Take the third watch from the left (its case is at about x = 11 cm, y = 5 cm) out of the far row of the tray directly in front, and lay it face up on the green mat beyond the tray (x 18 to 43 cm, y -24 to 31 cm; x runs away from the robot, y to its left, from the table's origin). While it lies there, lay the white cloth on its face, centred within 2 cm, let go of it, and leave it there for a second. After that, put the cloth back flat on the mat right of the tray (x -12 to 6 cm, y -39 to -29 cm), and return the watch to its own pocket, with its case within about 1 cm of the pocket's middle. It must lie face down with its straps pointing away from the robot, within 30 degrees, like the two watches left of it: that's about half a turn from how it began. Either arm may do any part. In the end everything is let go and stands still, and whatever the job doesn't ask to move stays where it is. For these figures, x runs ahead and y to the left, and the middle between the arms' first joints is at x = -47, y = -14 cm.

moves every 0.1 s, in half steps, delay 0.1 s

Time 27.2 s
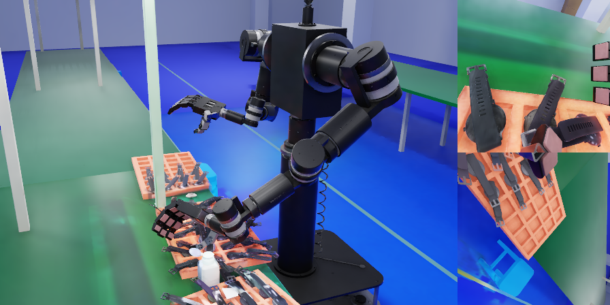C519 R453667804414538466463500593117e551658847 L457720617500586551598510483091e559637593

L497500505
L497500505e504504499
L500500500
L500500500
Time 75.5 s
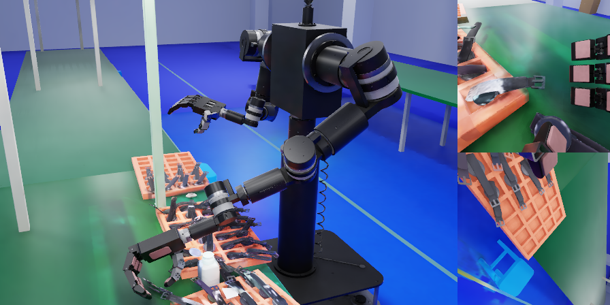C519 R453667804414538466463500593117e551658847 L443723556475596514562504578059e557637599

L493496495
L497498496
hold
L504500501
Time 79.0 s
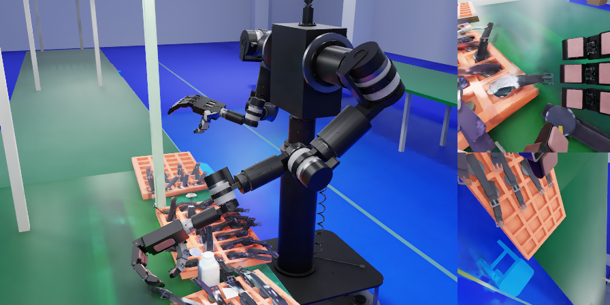C519 R453667804414538466463500593117e551658847 L448719561479596517558498581042e558638615

L500516500
L500514498
L502514500
L502510502
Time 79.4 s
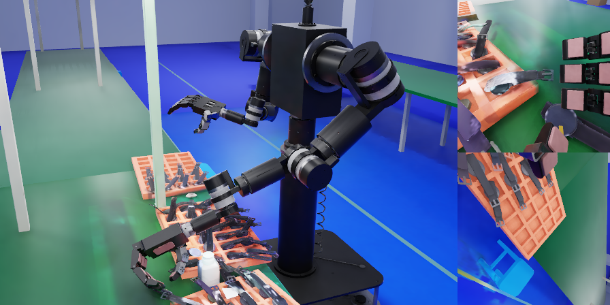C519 R453667804414538466463500593117e551658847 L448722561479596517558499581042e558638612

L500506502
hold
L502492500
L502480500
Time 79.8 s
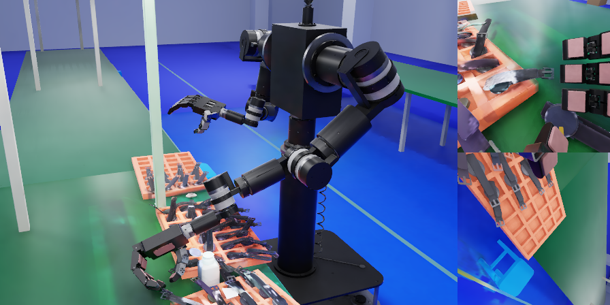C519 R453667804414538466463500593117e551658847 L448722561479596517558498581043e558638612

L502486498500500500514
L499498496500500500515
L499500494
L497498494
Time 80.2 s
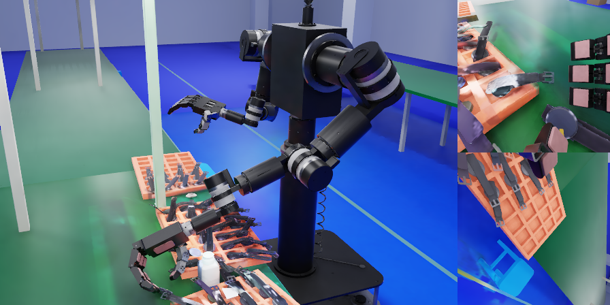C519 R453667804414538466463500593117e551658847 L448720560479596517558498581057e558638614

hold
L500500498498498502500
L500504498
L500506498498500502500
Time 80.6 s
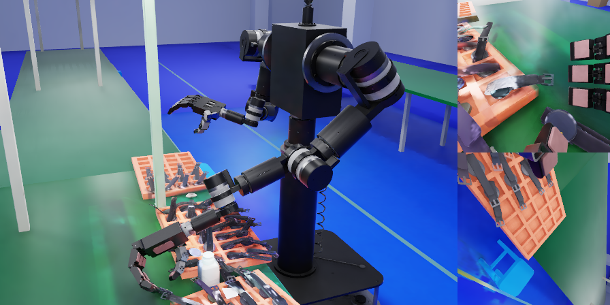C519 R453667804414538466463500593117e551658847 L448721560478596517558499582057e558638612

L499502496496500503500
L499504496496498503500
L499504496496498503500
L499504494496500503500
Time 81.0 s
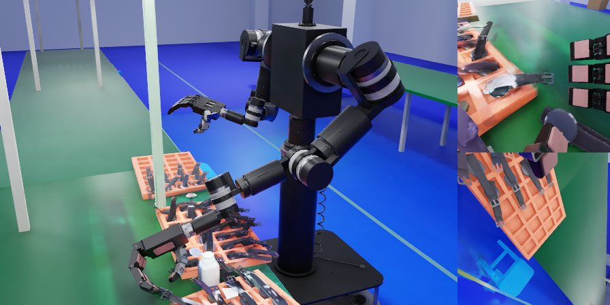C519 R453667804414538466463500593117e551658847 L448721559476596514557502582057e559639610

L499504496496498503500
L499504496
L500504498496500503500
hold
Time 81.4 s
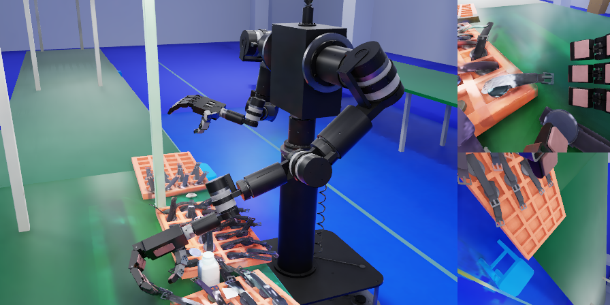C519 R453667804414538466463500593117e551658847 L447722559474596512557505582057e560640608

hold
hold
hold
hold
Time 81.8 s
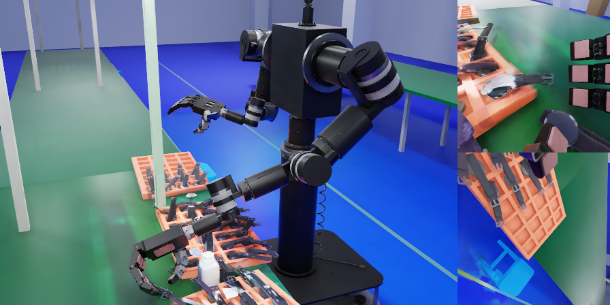C519 R453667804414538466463500593117e551658847 L448722559474596512557505582057e561640607

hold
hold
L491498495500510498500
L483498492497522496500
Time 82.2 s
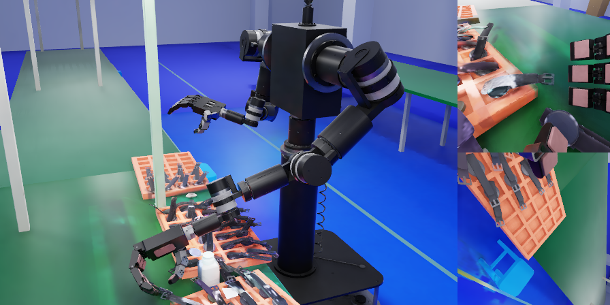C519 R453667804414538466463500593117e551658847 L447722559475596513559505580057e561640604

L480496487495524497500
L480496487496524499500
L480496487496522499500
L483498482495520497500
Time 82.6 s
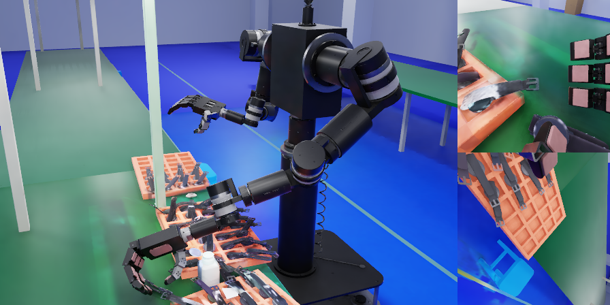C519 R453667804414538466463500593117e551658847 L443722557480597514573505568057e559637593

L486500486500510500500
L489504494507500503500
L489504494
L493500493
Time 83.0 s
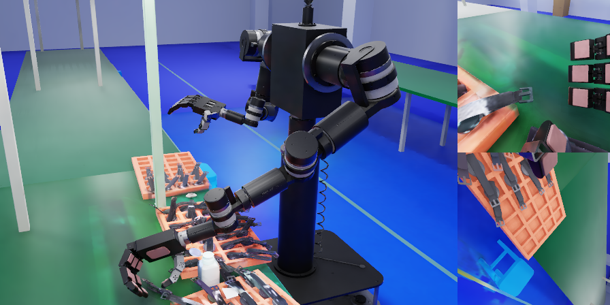C519 R453667804414538466463500593117e551658847 L440722555480597515576506564057e554632592

L495496495
L498500498
hold
hold
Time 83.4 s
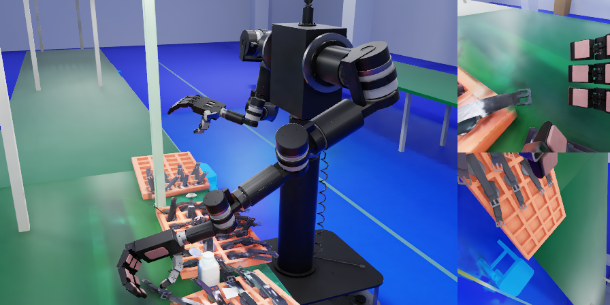C519 R453667804414538466463500593117e551658847 L440722554480597515576505565057e550630595

hold
hold
hold
hold
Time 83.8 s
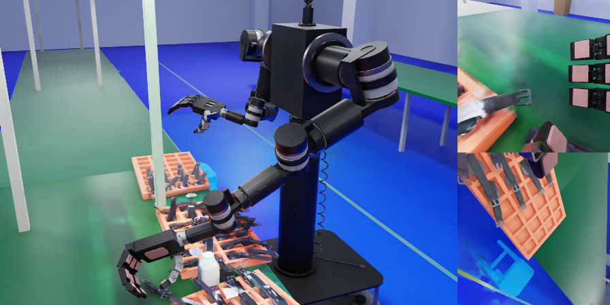C519 R453667804414538466463500593117e551658847 L440722554480597515576505565057e550630595

hold
hold
hold
hold
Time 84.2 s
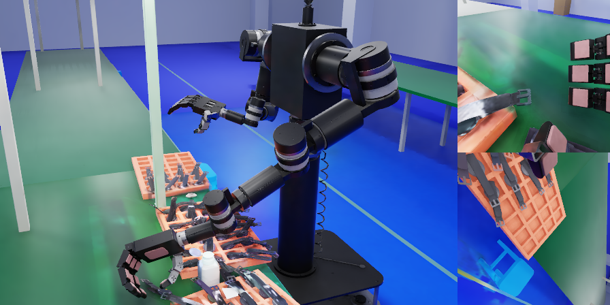C519 R453667804414538466463500593117e551658847 L440722554480597515576505565057e550630595

hold
L502490502
L503480504
L509476507502496500500e427440590
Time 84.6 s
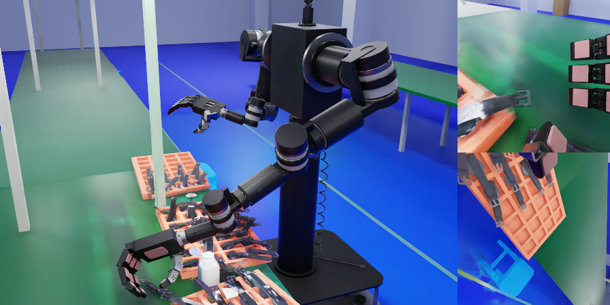C519 R453667804414538466463500593117e551658847 L441722554481597515576505565057e547627599

L504472514502494500500e450454570
L510488511504492497491
L510496513504492497492
L510498513504492497500
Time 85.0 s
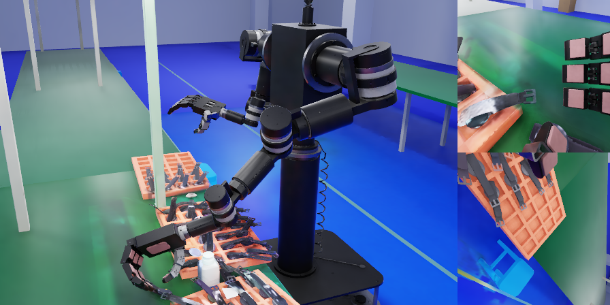C519 R453667804414538466463500593117e551658847 L442718557481597516573502569049e538619611

L507498509504492497500
L507498507504494497493
L507500509504494499493
L505500507502494500500e499502522
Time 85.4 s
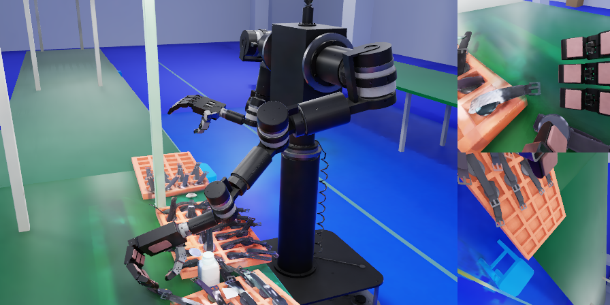C519 R453667804414538466463500593117e551658847 L444718559482597519569499572042e536617615

L505500505502494498500e499502520
L505500505
L505498505502496500500
L505498503
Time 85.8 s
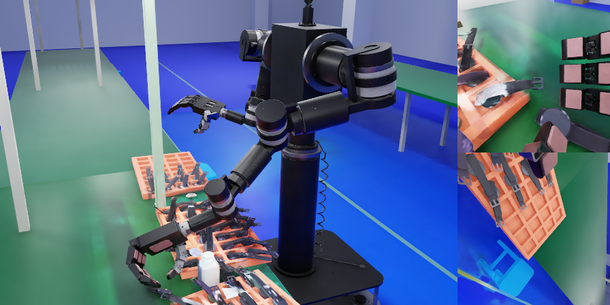C519 R453667804414538466463500593117e551658847 L446719560483597519567497574041e536616619

L502498502502496500494
L502498502502496500494
L503498504
L503498504500498500500
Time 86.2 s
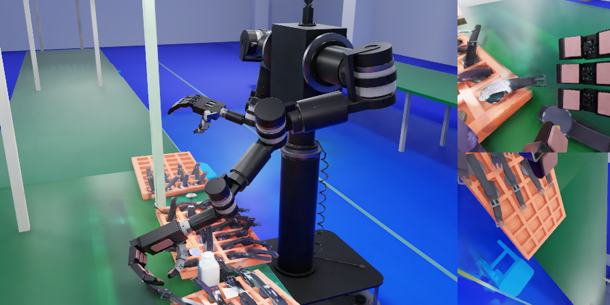C519 R453667804414538466463500593117e551658847 L446719561482596520565496576035e535615620

L502500502502496500500
L502500502
hold
L502498502500498498500
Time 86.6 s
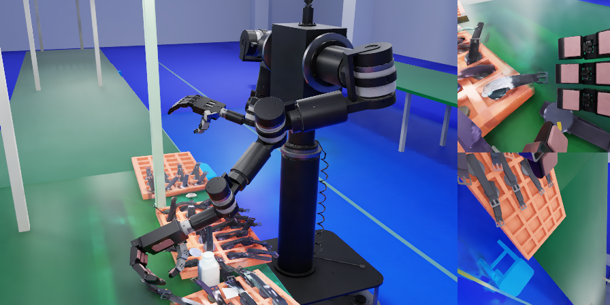C519 R453667804414538466463500593117e551658847 L447719562482596521564495577035e535615621

L502498502502496498500
L500498502
L502498502
L502498502500498500500
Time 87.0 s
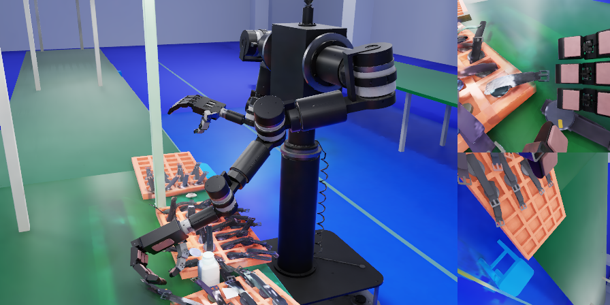C519 R453667804414538466463500593117e551658847 L448719563483596522562493578035e534614622

L502498502502496500500
hold
hold
hold
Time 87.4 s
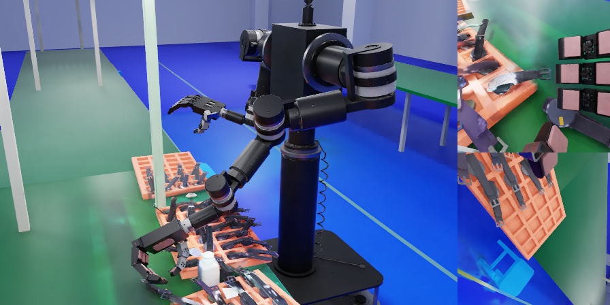C519 R453667804414538466463500593117e551658847 L448719563483596522561493579035e534613623

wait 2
L498502498
L498504498
L500504498
L500504498
L500504498
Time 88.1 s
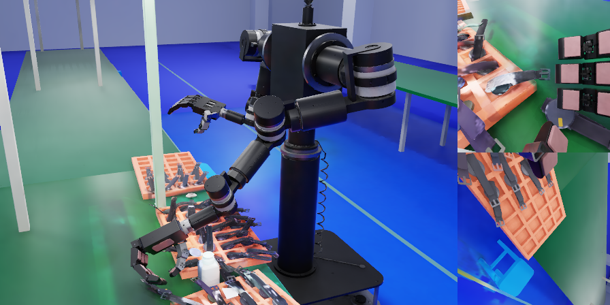C519 R453667804414538466463500593117e551658847 L448720563483596522561493579035e534614622

L500504498
L498504498
hold
L500504498
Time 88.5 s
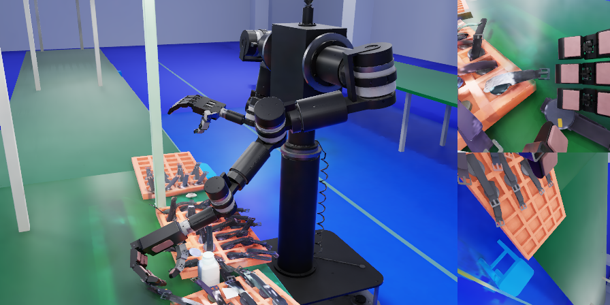C519 R453667804414538466463500593117e551658847 L447720562483596522561493579035e535615621

L500504498
L500504498
L500504498
L500506498
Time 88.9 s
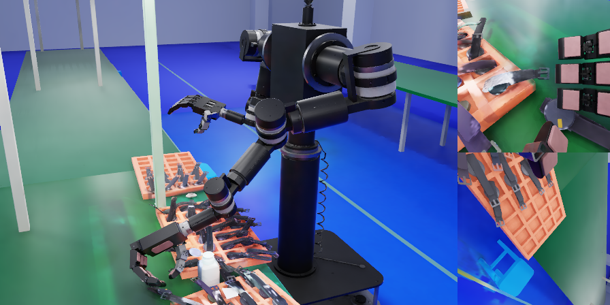C519 R453667804414538466463500593117e551658847 L447721562483596522561493579035e535616620

L500506498
L500504498
L498504498
L498504498
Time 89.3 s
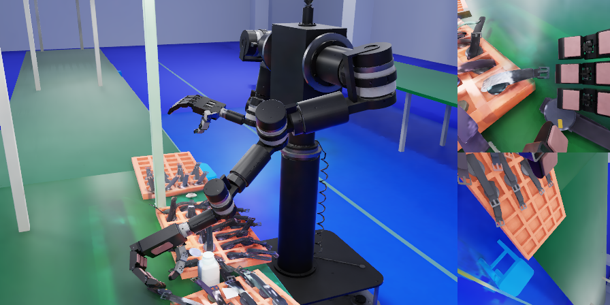C519 R453667804414538466463500593117e551658847 L447722562483596522561493579035e536617619

L500506498e506512501
L500506500e506512501
L500500500
L500500500
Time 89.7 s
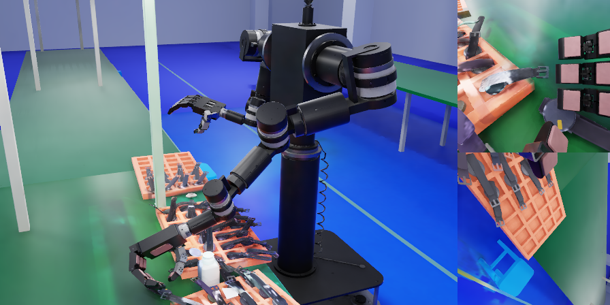C519 R453667804414538466463500593117e551658847 L447723561483596522561493579035e537618618

hold
hold
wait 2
L500502498
L497502496
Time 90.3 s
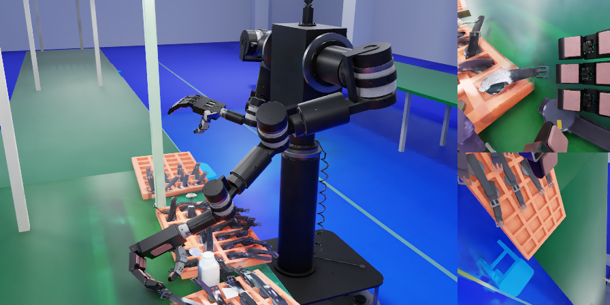C519 R453667804414538466463500593117e551658847 L447723561483596522561493579035e537618618

L497502496
L498502498
L497502496
L497502496
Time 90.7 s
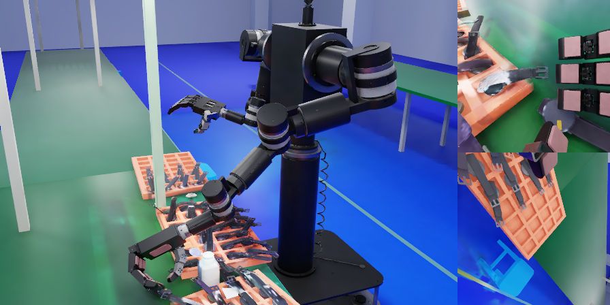C519 R453667804414538466463500593117e551658847 L446723561483596522561493579035e537619616

L497502496
L495502497
L497502496
L497502496
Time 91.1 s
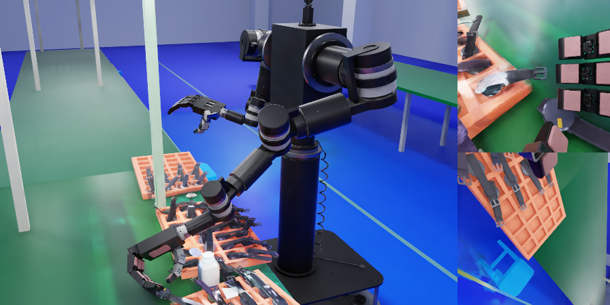C519 R453667804414538466463500593117e551658847 L445723560483596522561493579035e538620615

L497502496
L497502496
hold
hold
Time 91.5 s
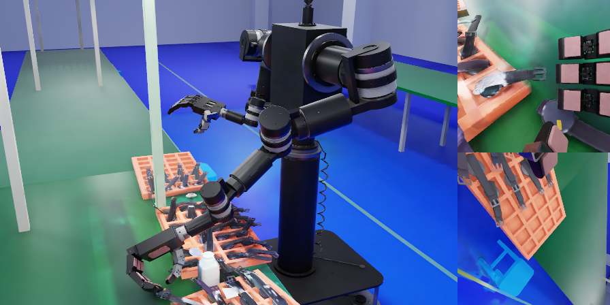C519 R453667804414538466463500593117e551658847 L445724559483596522561493579035e538620614

hold
hold
L500486500
L502472500
L496464501500500500511
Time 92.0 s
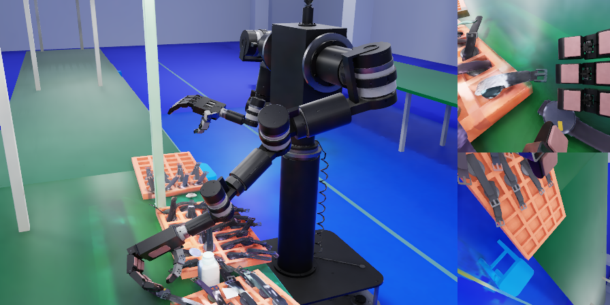C519 R453667804414538466463500593117e551658847 L445721559483596522561492579035e536618616

L494462501500500500511
L494464503498500500513
L494468503498500500509
L496482501
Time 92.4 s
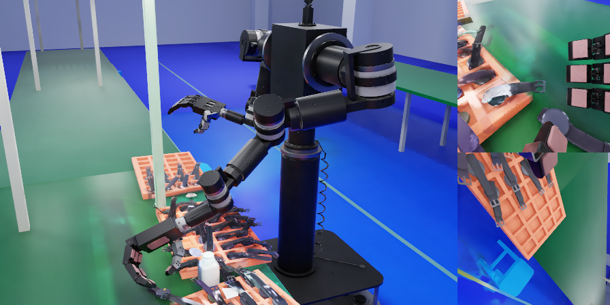C519 R453667804414538466463500593117e551658847 L445715560483596522561493579055e533612620

L498496498
hold
hold
hold
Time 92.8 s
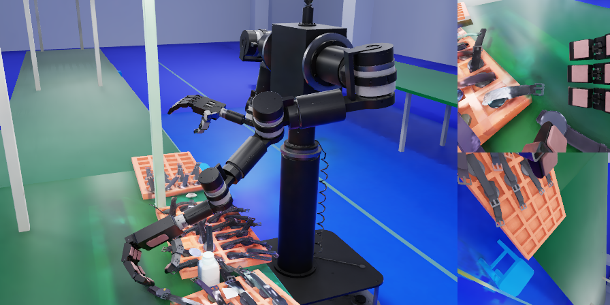C519 R453667804414538466463500593117e551658847 L444713560483596522561493579055e533611621

hold
Le500500498
L493502497e503504491
L487502492e506512483
L482504489496500503500e509516476
L478506487495500505500e514522470
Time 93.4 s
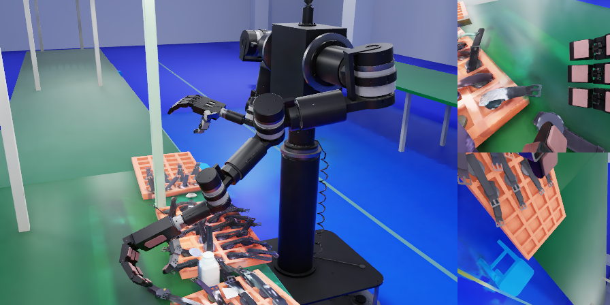C519 R453667804414538466463500593117e551658847 L442714558482596520561495579055e534613618

L478508487e517526465
L480506485496498503500e520528461
L481504483494498503500e524530456
L484506488497498505500e529534451
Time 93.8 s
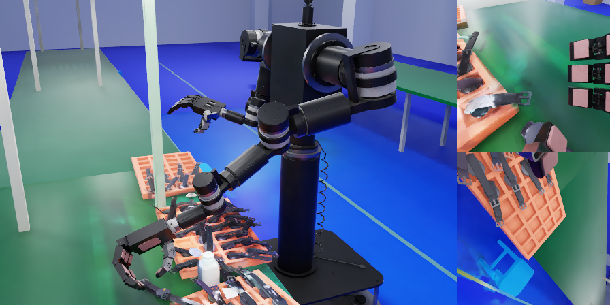C519 R453667804414538466463500593117e551658847 L437715555479596518560498580056e538619610

L488506490495498505500e535536450
L495506495e539536448
L502504498496500503500e539532452
L506500499494500503500e552540440
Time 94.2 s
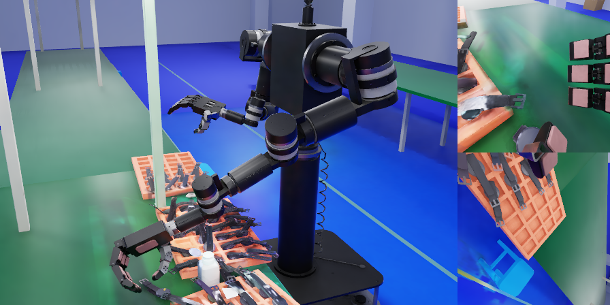C519 R453667804414538466463500593117e551658847 L435715554477596515559502581055e545626600

L516500500496498503500e550536444
L522502509496500501500e546528455
L526504510500498502500e543526465
L528502510498500502500e543524465
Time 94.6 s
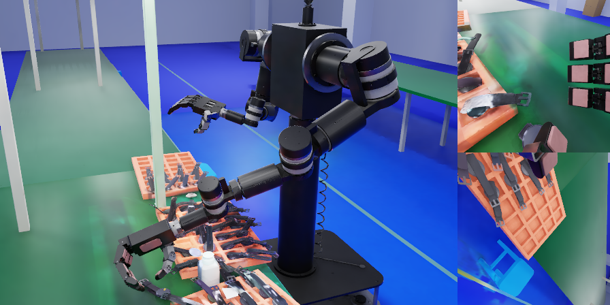C519 R453667804414538466463500593117e551658847 L439716556475596512558505582055e555632590

L528500512e540518468
L528500512e534514473
L524500511498500502500e527512480
L519500507e520508485
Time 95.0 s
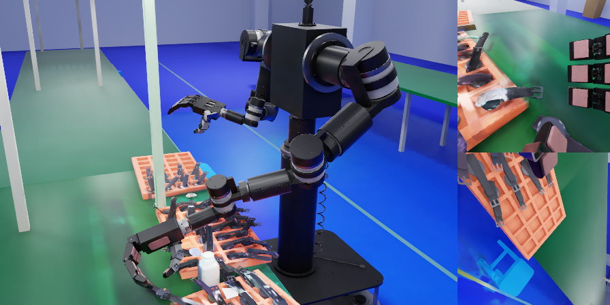C519 R453667804414538466463500593117e551658847 L445715558473596511558506581055e562635584

L510500502e511504492
Le502500498
hold
hold
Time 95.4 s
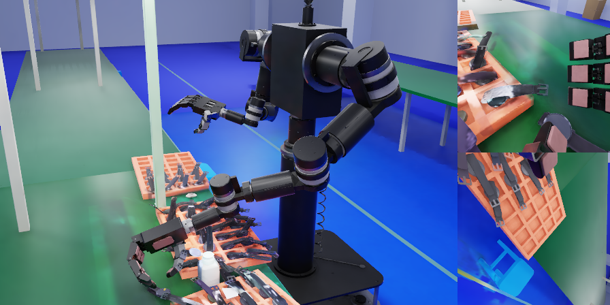C519 R453667804414538466463500593117e551658847 L446716559473596511558507581055e564636583

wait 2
L500500500
L500502500
L500504500
L502506500
L502506500
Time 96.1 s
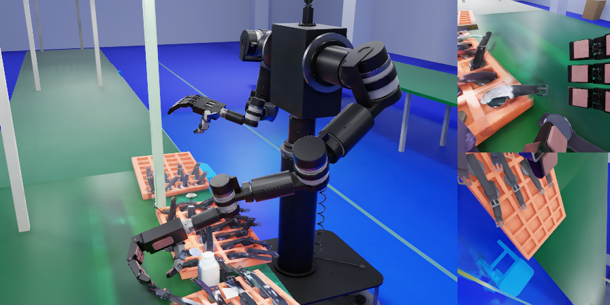C519 R453667804414538466463500593117e551658847 L446716559473596511558507581055e564637583

L500506500e502508516
L500506500e503510518
L502508502
L502506502
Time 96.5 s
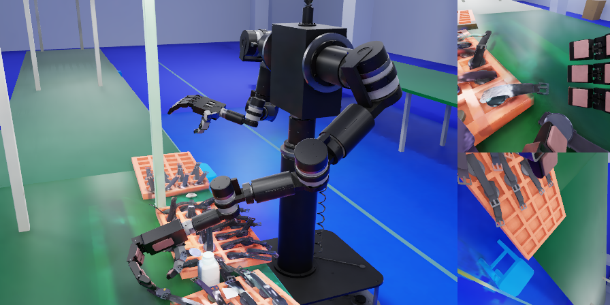C519 R453667804414538466463500593117e551658847 L446717558473596510558507581055e564638585

L502506500
L500504500
L500504500
L500504500
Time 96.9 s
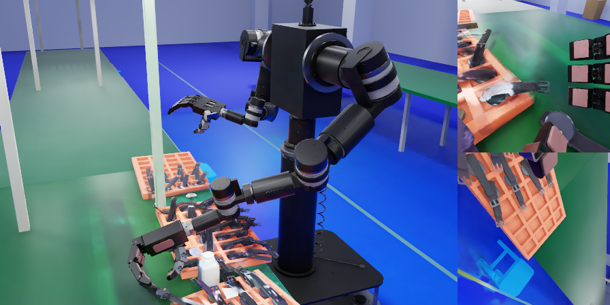C519 R453667804414538466463500593117e551658847 L446718558473596511558507581055e564638586

L502506500
L502506500
L502506500
L500506502498500500500
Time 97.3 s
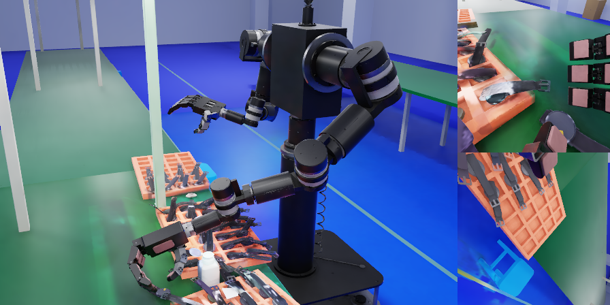C519 R453667804414538466463500593117e551658847 L447719558473596511558507581055e564639588

L500506502
L502506502
L502504500
L500506500
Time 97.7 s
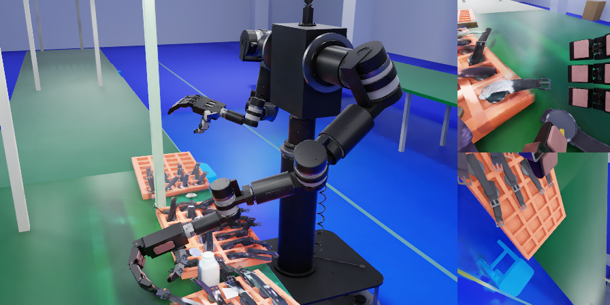C519 R453667804414538466463500593117e551658847 L447720558473596510558508581055e564639589

L500506500
L502504500
L502504500
L500506500e499506520
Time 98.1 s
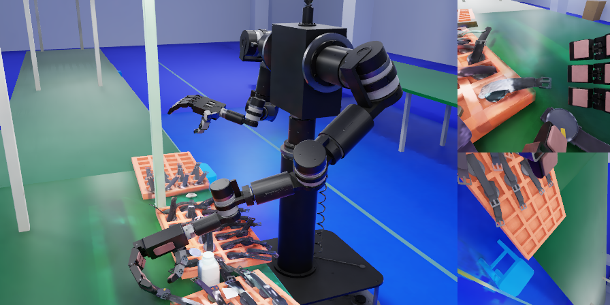C519 R453667804414538466463500593117e551658847 L447721558473596510558508581055e564640591

L500506500e499506522
L502508502
L502506502
L502506502
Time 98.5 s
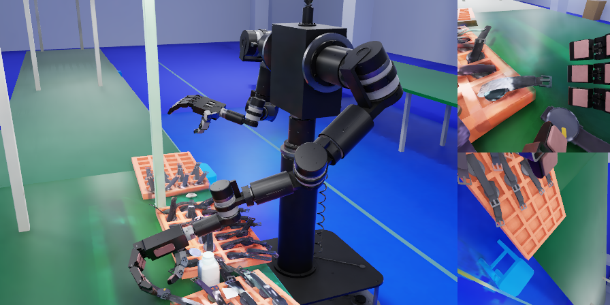C519 R453667804414538466463500593117e551658847 L447722558473596510558508581056e563640593

L502506500
L500504500
L500504500
L500504500
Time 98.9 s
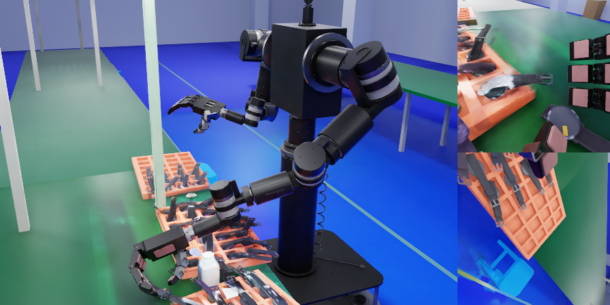C519 R453667804414538466463500593117e551658847 L447723558473596510558508581056e563640594

L500504500
L500506500
L500506500
hold
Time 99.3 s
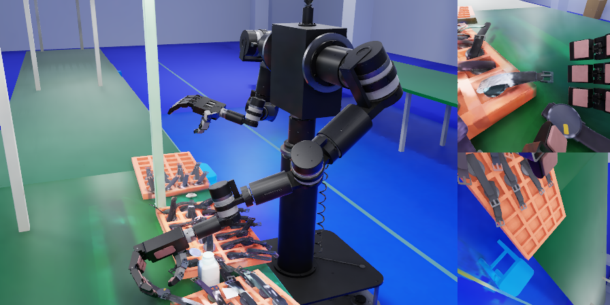C519 R453667804414538466463500593117e551658847 L447724558473596510558508581056e562640595

L500502500
L500504500e494502515
L500506500e493502519
L502508502
